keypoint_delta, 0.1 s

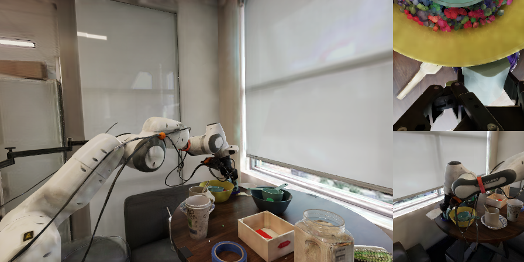R 184 350 1032, 30 94 15, -46 1 89, 51. Camera 402, 0 6 100, 100 2 0

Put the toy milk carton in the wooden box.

R500486500483500539519498468
